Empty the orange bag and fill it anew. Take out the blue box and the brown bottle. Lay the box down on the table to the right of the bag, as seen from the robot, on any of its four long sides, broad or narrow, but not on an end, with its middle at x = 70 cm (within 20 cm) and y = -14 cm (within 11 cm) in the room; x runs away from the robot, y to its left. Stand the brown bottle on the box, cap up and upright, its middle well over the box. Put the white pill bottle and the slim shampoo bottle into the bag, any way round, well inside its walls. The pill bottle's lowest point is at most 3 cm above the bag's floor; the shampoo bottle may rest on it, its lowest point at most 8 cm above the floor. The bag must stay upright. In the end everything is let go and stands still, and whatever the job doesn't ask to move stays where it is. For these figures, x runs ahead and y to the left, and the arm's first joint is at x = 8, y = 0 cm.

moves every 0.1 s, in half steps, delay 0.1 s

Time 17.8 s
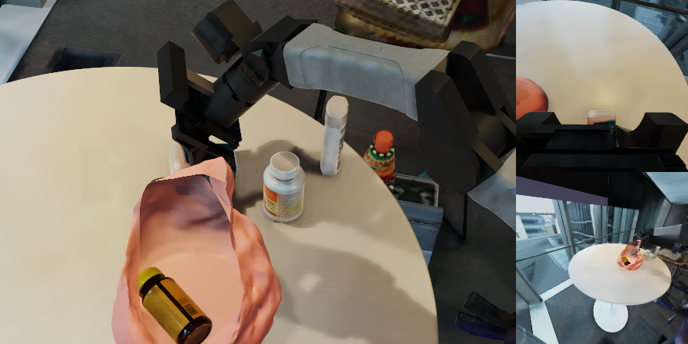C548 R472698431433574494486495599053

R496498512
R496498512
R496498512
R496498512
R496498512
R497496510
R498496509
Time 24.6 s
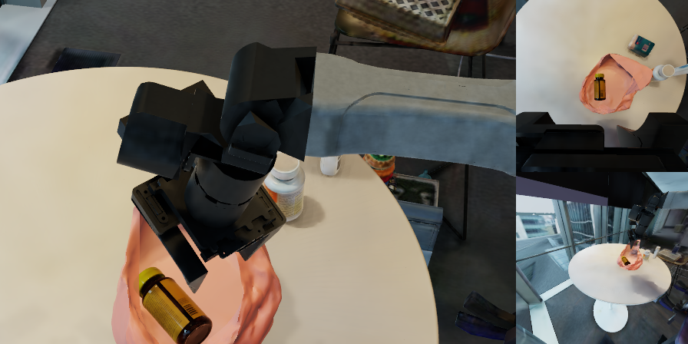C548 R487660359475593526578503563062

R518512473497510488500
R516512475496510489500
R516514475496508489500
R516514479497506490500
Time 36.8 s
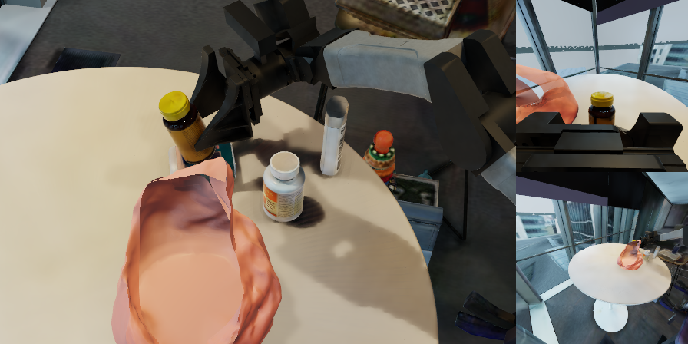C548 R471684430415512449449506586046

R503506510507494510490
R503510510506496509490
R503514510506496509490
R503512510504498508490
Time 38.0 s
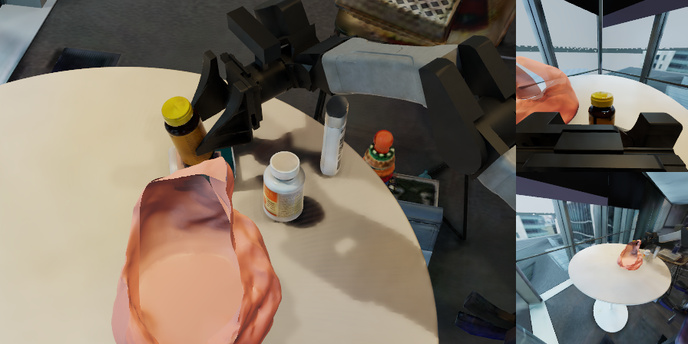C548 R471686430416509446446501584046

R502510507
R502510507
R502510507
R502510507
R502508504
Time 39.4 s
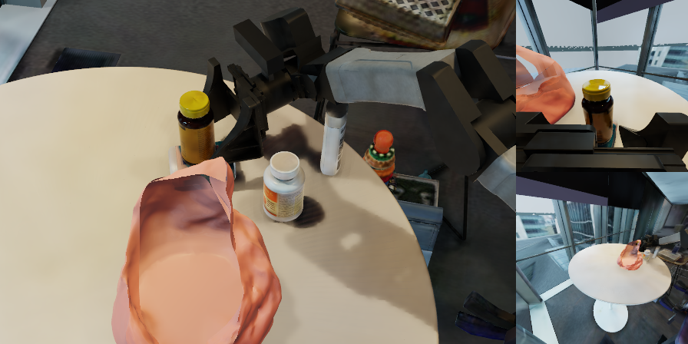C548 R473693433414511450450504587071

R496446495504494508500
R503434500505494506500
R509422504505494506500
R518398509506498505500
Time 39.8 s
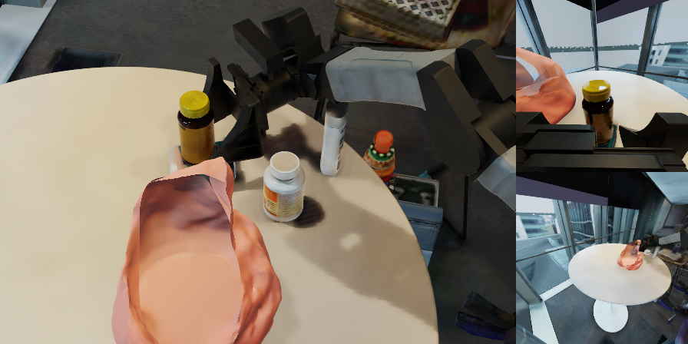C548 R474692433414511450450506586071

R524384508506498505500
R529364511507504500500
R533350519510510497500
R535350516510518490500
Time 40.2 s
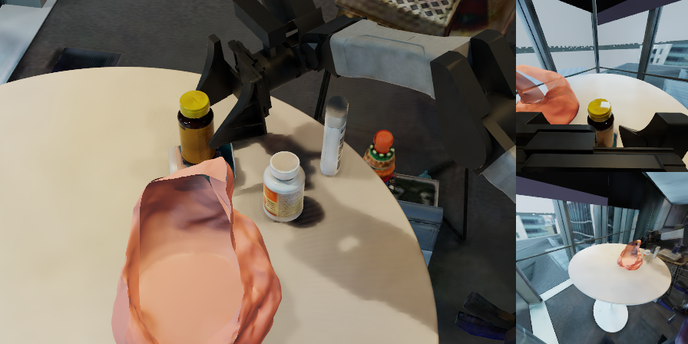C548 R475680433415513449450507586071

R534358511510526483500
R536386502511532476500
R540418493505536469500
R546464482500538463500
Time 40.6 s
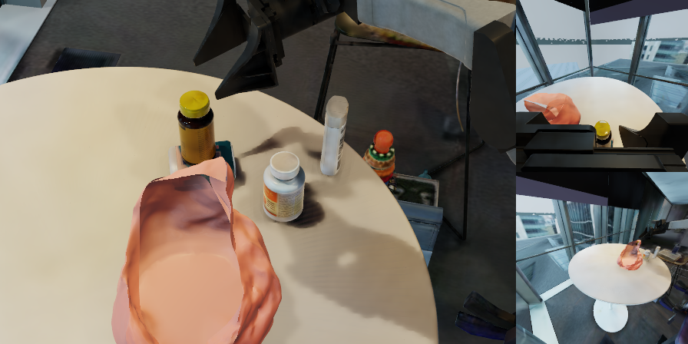C548 R479659435411520460459503591071

R548496476497540458500
R553516472496542455500
R553516469496542455500
R549510464499540457500
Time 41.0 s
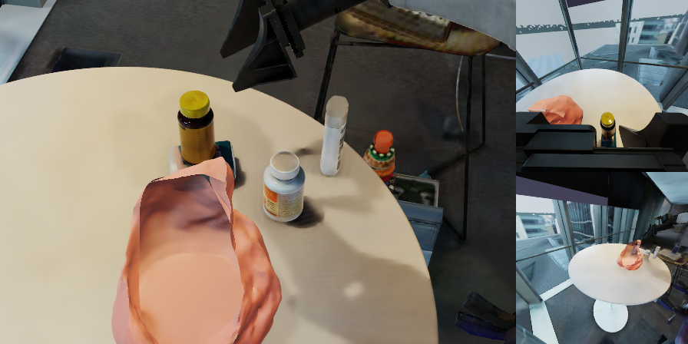C548 R487656432410537477479509597071

R551502465501540458500
R553502465501542458500
R558504466501542458500
R562508464499542457500
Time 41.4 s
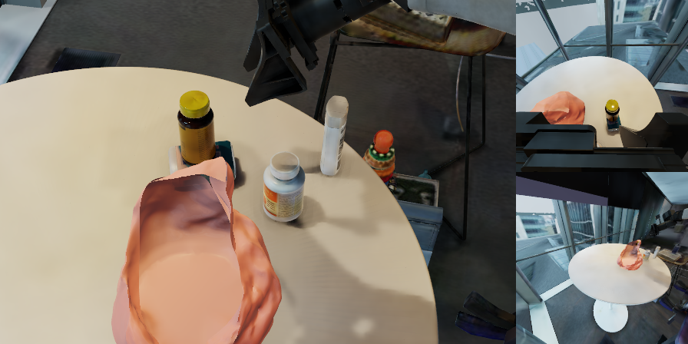C548 R493657427416553493498510599071

R565512463499542457500
R567514463499544454500
R567516463498542456500
R557512470498532466500
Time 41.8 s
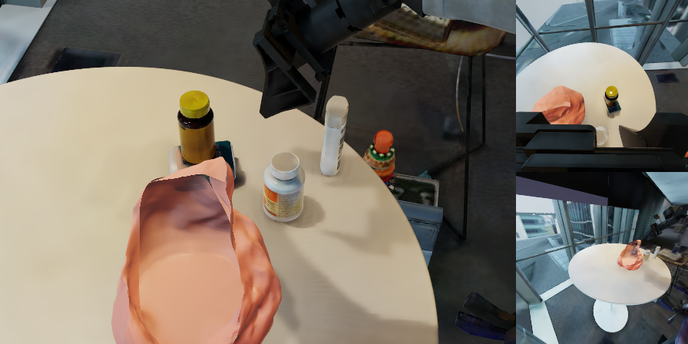C548 R499657422427567508519508598071

R555514473498528469500
R552512477499524472500
R549510474498522473500
R542506474497518478500
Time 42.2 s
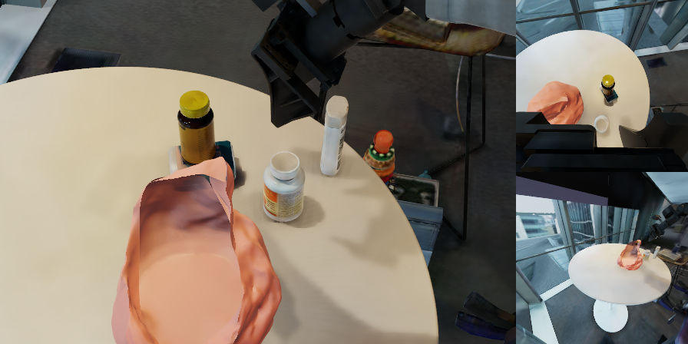C548 R504658420437576517532505595071

R539504474497516480500
R539502474499514482500
R538500473499514482500
R532498474499510484500
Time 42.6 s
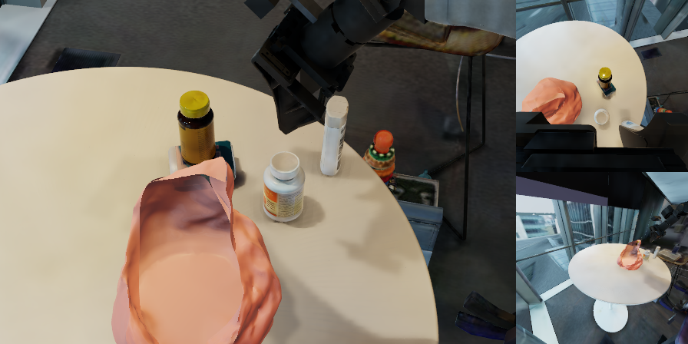C548 R507659418444580521539503592071

R530498477500508487500
R527498480500508487500
R526496482500506490500
R523496482499504492500
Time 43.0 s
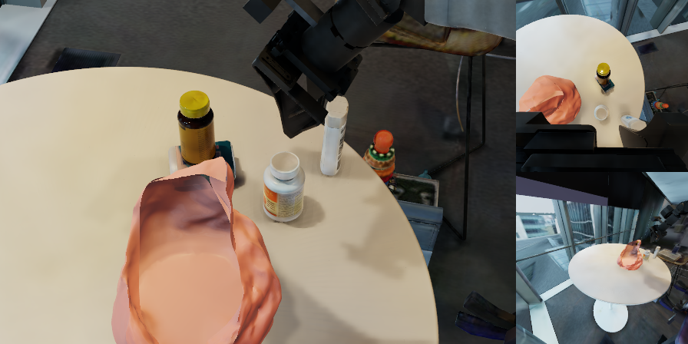C548 R509660417449583523543501590071

R519494484
R518494486
R516494485
R516492485
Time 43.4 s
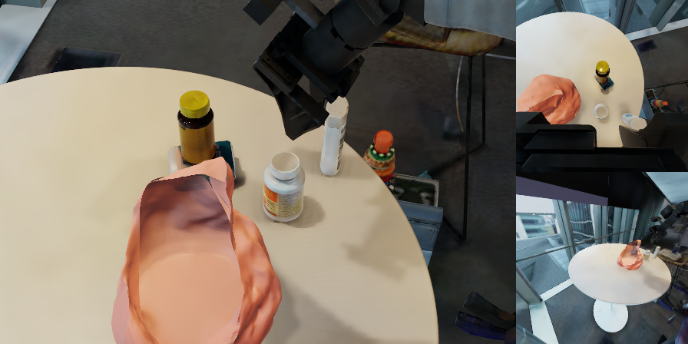C548 R510660416450584523544501590071

R514494485
R510498490
R505504494
R504508498
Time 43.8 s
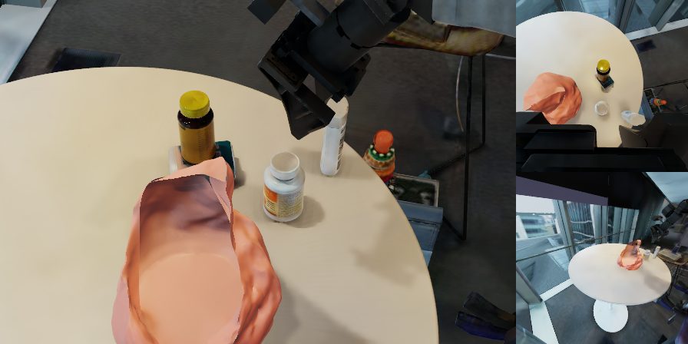C548 R511658415451584524544500590071

R500506500
R499504502
hold
hold
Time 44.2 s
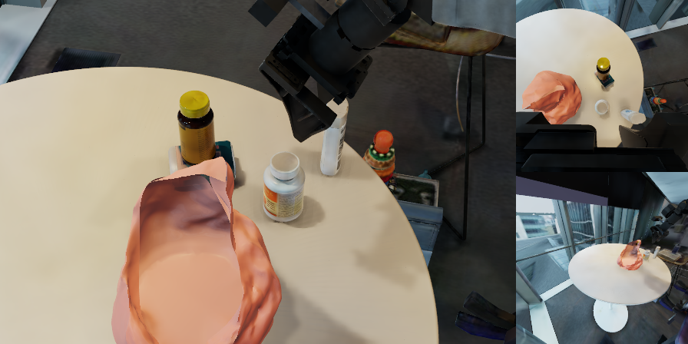C548 R512659414452585523544500590071

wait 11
R495506504
R492510504
R484524508
R473536512
R464556518
R457566521
R457574521
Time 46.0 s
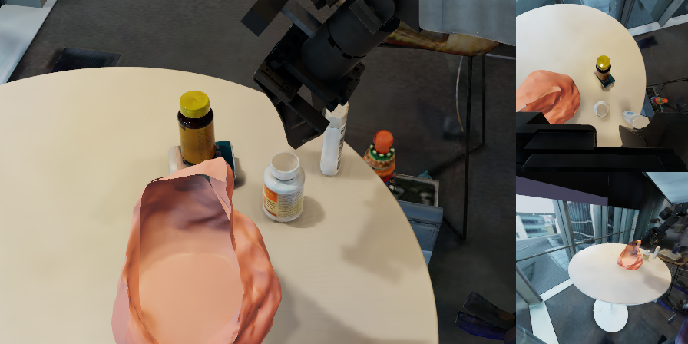C548 R510664416453586522544501590071

R462576517504500505500
R470560513
R477552510
R479544512504500505500
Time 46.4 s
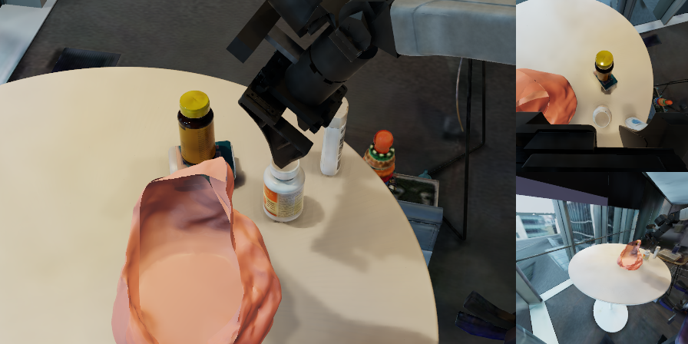C548 R506674417453586522543501590071

R483544510504502505500
R485540506
R489540504
R490534503
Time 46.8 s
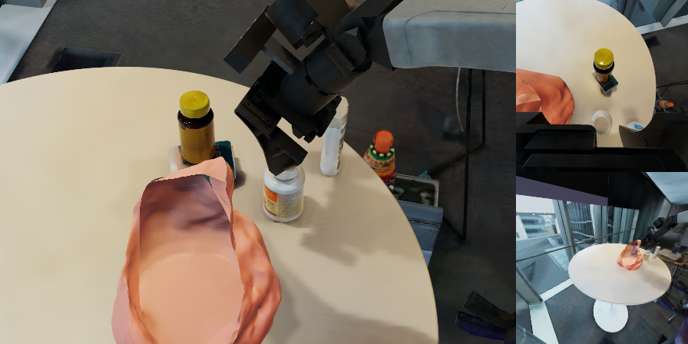C548 R505678418452585522543501590071

R490534503
R493536502
R494536501
R494536501
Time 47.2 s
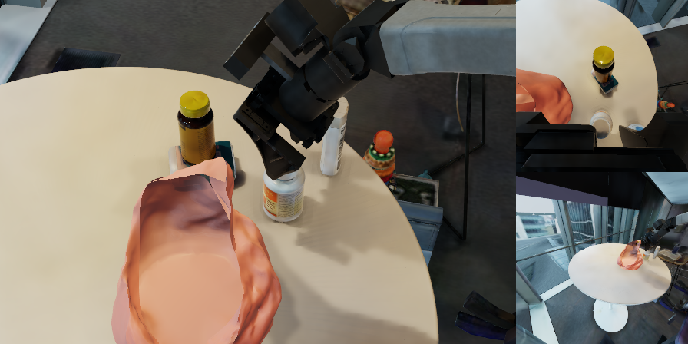C548 R504681418451584523543501590071

R494530501
R494524501
R496520499
R496518499
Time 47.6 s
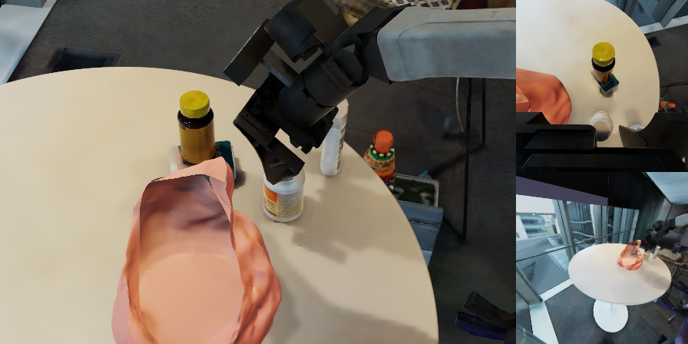C548 R504683419451584523543500590071

R497518498
R497518498
R498516499
R498512499
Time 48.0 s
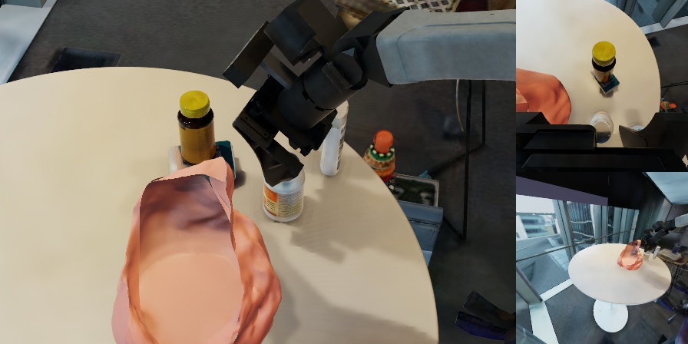C548 R504684418451584523543501590071

R499504502
hold
hold
hold
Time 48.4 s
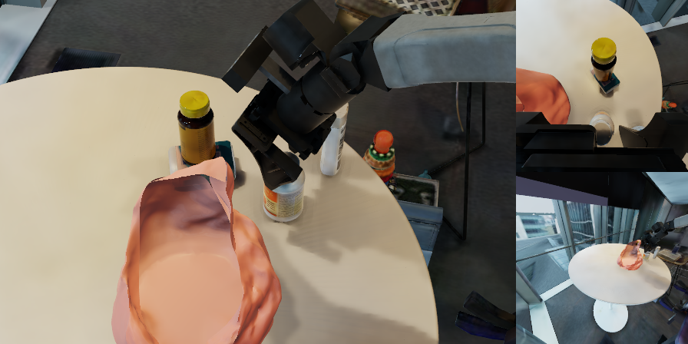C548 R504685418451584523544500590071

hold
R500500500500498500460
R500498500500498500460
R500498500500498500460
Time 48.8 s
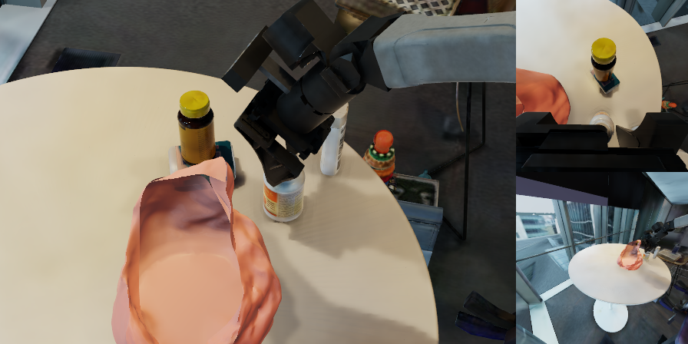C548 R504685418451584523544500590048

R500500500500498500463
R500498500500498500464
R500500500500498500465
R500498500500500500465
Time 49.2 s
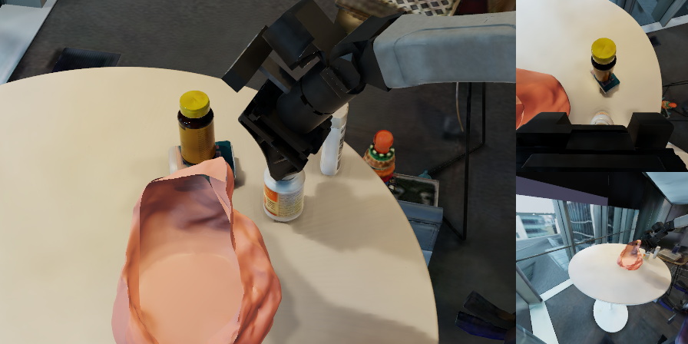C548 R504685418451584523544500590036

R500494500
R500488500
R500470500
R500452500
R501420498
R498392499
R494374488502498501490
R490366473502496501490
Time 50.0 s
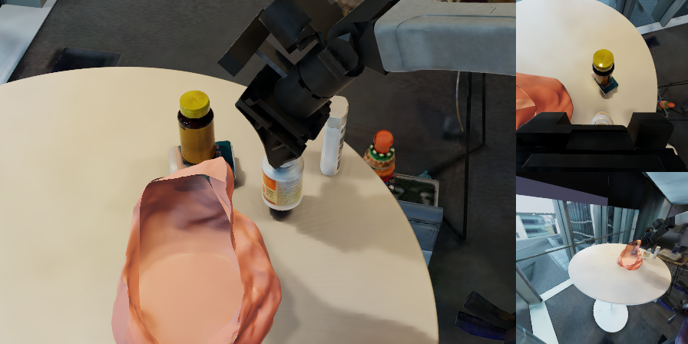C548 R502678419452584523544501590036

R481374448501492498490
R474386428498490496490
R469414417496490495490
R469444415495492494490
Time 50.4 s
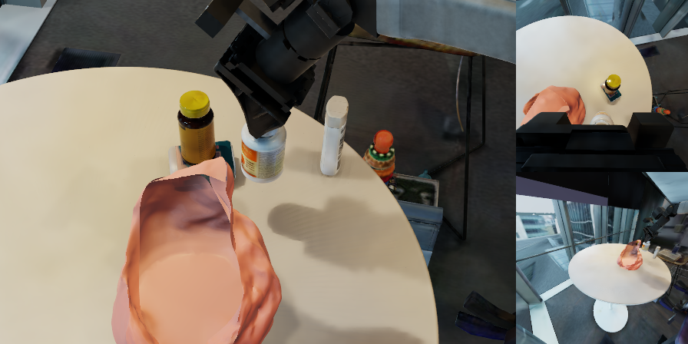C548 R495659413447582523538499592036

R473476420493494490490
R473494425492496487490
R469492427496496489490
R465484429498496493490
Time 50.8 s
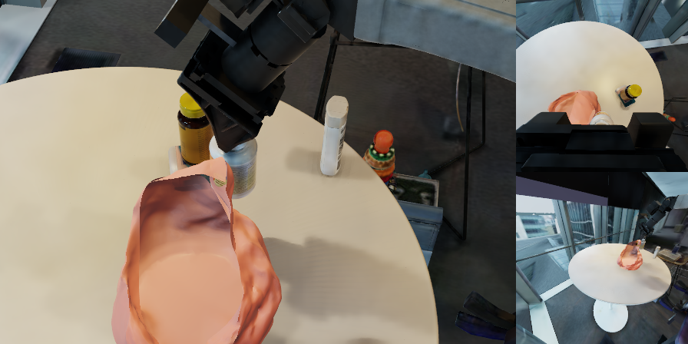C548 R487655400447583517531500595036

R463490430498496496490
R460500433500496497490
R479506454
R485530469498500496490
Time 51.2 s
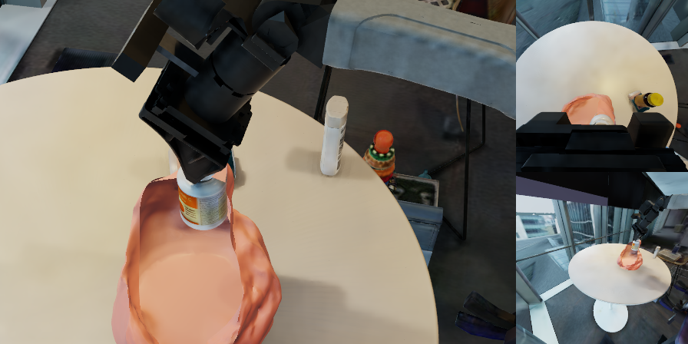C548 R478655388447583514524500597036

R488544479
R491566488
R492578497
R487552500502504507490
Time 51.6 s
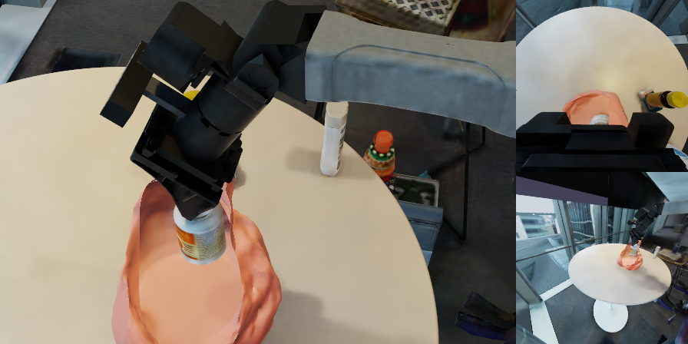C548 R478666384452587511523501597036

R479530504505502514490
R471514509507502518490
R474516508507502518490
R481506506505502514490
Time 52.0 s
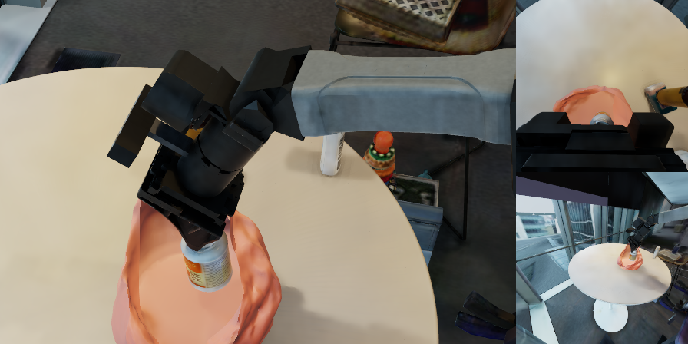C548 R479678384453588511523501597036

R481502506505504514490
R481496506505502514490
R485500504504502511490
R490500503503502510490
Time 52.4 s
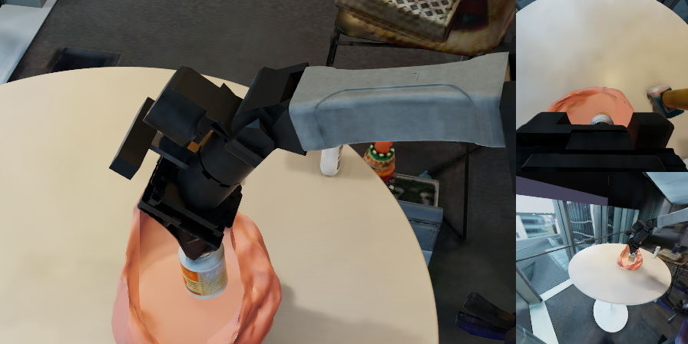C548 R478683384451587511523501597036

R490498503504502508490
R490500503504502508490
R490498503502504507490
R490500503502502507490
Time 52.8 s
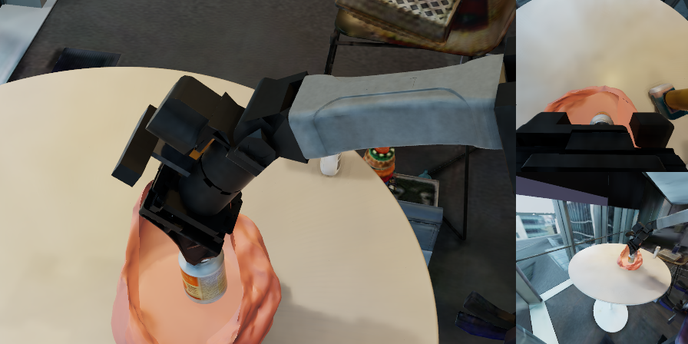C548 R477685384450586512523500597036

R494500501
hold
hold
hold
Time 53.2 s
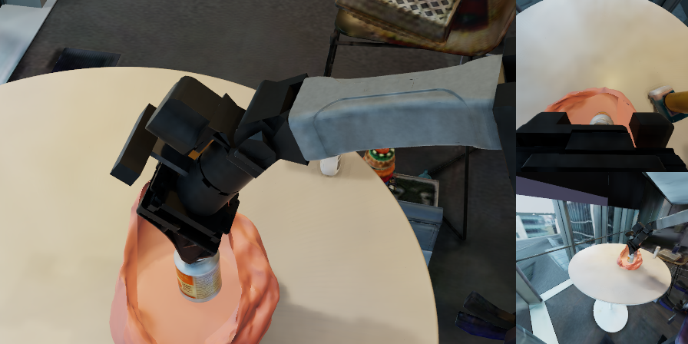C548 R476685385448585512523500597036

hold
R504498498
R507498498
R506498499
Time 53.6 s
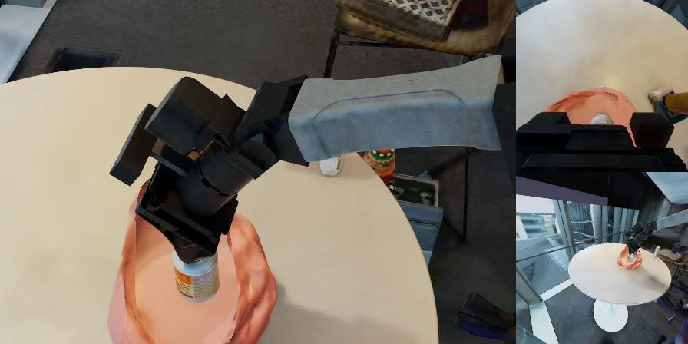C548 R476685385448584513524500597036

R507498498500502500526
R507498498500502500526
R507498498501502498525
R500488500500502500507
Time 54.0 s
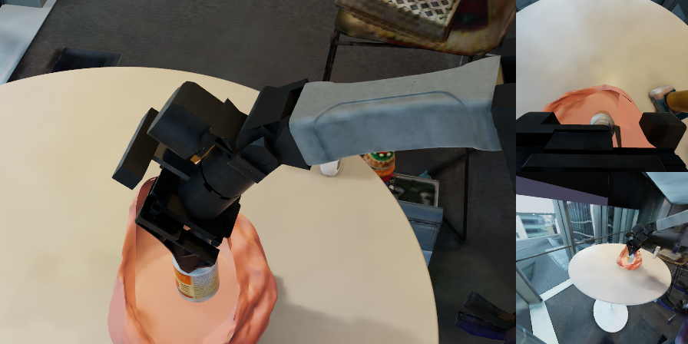C548 R477687384449585513524500597058

R494480501
R495480504
R495480504
R495476504
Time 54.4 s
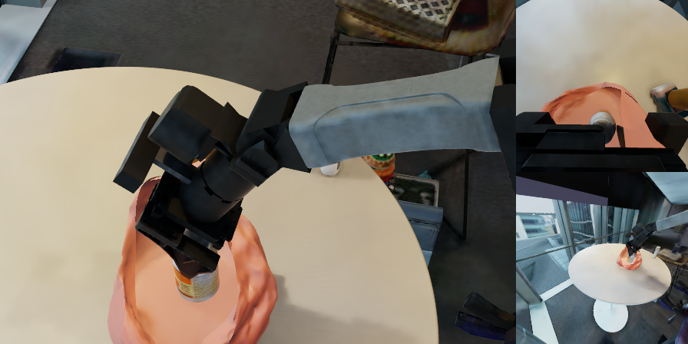C548 R477687384449585513525500597062

R495472504
R499462504
R505454504
R519440514
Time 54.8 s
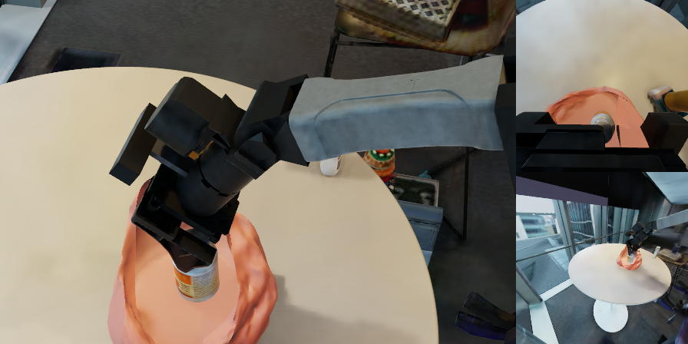C548 R476684384449585513525500597062

R530430527
R547426540502498501500
R557428557
R557442557
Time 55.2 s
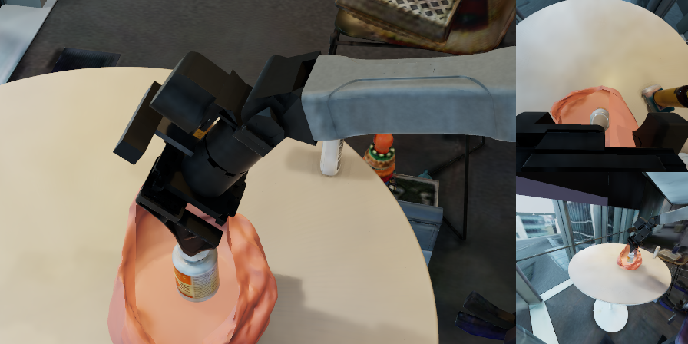C548 R479676387449585514526499597062

R561462558498492499500
R565478551497488498500
R572488551495486496500
R559494534495488496500
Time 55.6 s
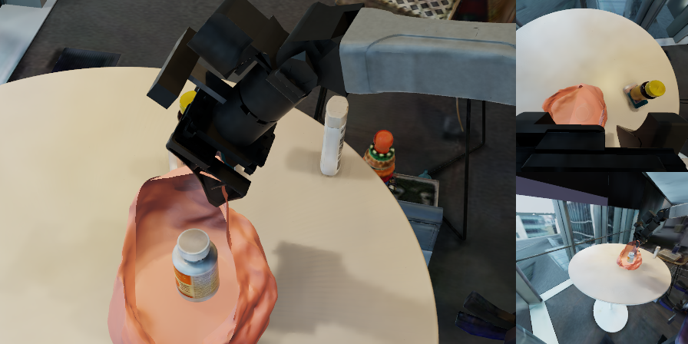C548 R487668398447583517528498596062

R562496534495488496500
R562496534495486496500
R572496541494486495500
R564500535495488496500
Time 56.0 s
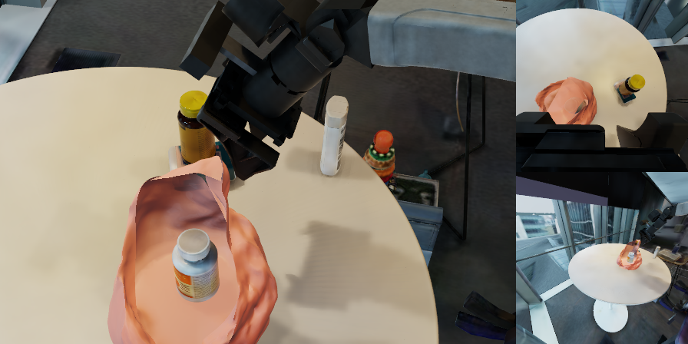C548 R494665405447583517527498596062

R564498535495488496512
R565496533495486496512
R570492540494486498510
R559494534496488499500
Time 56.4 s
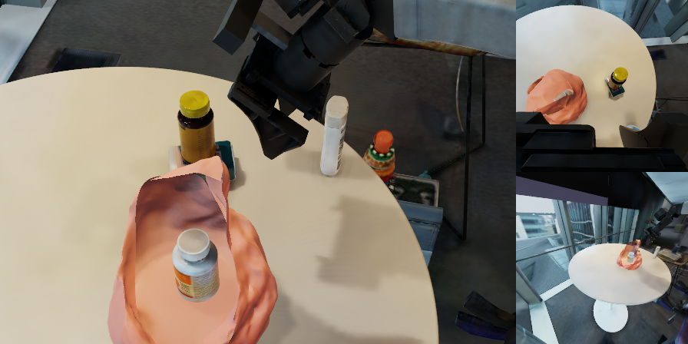C548 R503664414448584516527498596073

R558488536497488500500
R555482536497486500500
R562476544496486502500
R550476540498488503500
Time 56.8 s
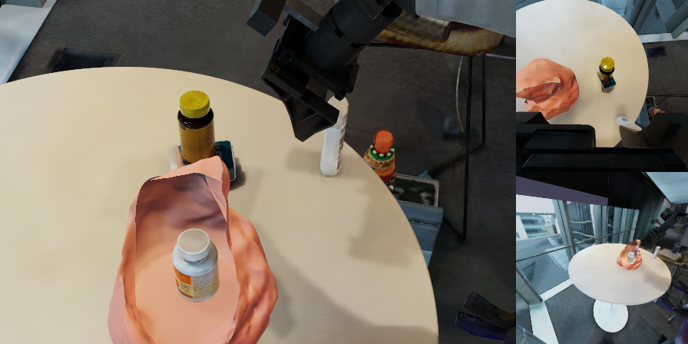C548 R512663421450585515526499597073

R549478541499488504500
R545488533498486503500
R543490532496486502500
R537492530496488502500
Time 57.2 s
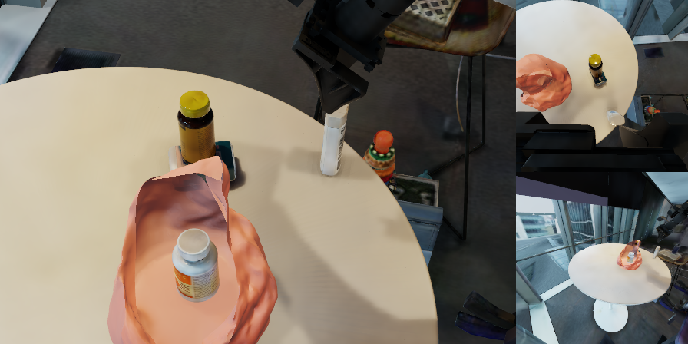C548 R520659428449585515526498597073

R531500525496488502500
R524512518493488500500
R521520516491488498500
R518520516491490498500
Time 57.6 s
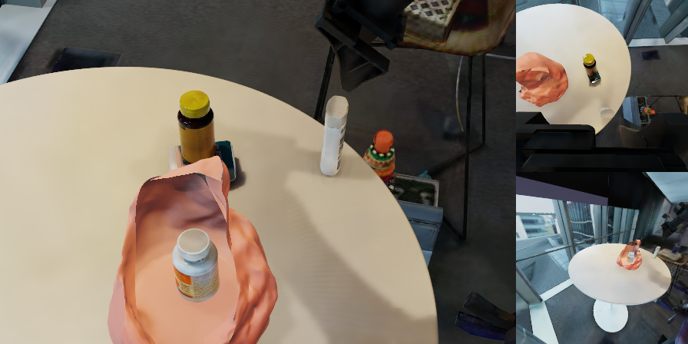C548 R525654433448584517524496597073

R516524515491490498500
R513528512491492498500
R513528512491492498500
R512526514491492498500
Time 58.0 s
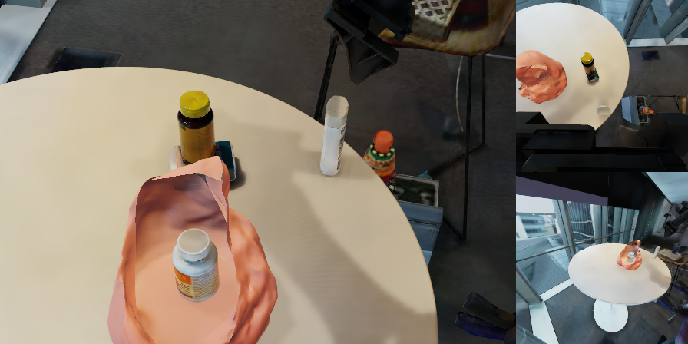C548 R528653435448584516523496597073

R512524514493492500500
R509526512492494501500
R505528506492494501500
R502528504492494501500
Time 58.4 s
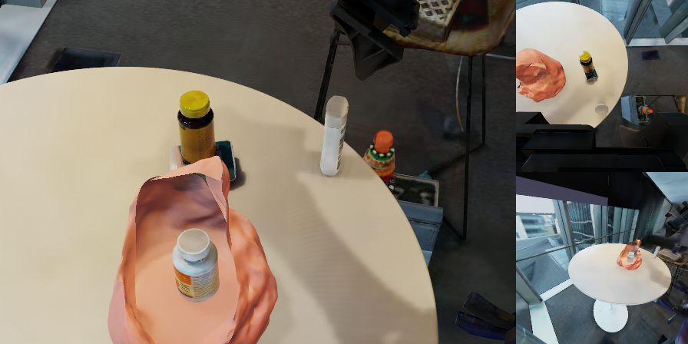C548 R529653436448584516523496597073

R500528503493492500500
R500528503493492500500
R500528503493494500500
R502526504493496500500
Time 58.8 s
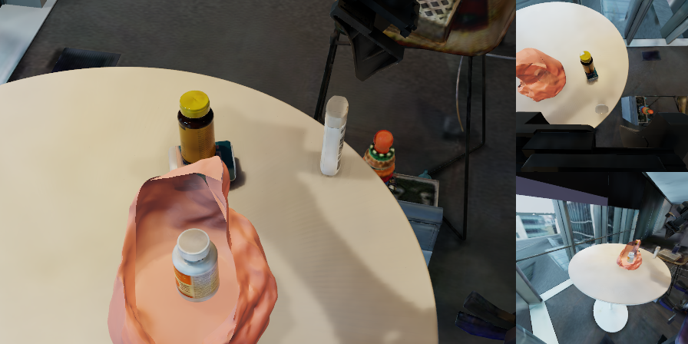C548 R529654436448584515522497598073

R502518504493498500500
R502508501
hold
R498492499
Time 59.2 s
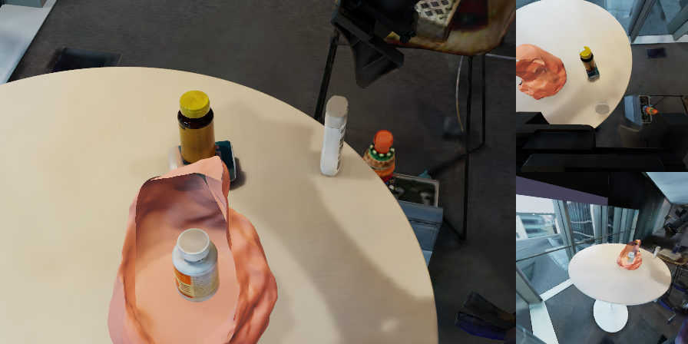C548 R530657437448585510520500598073

R497492500
R497494500
R499496502
hold
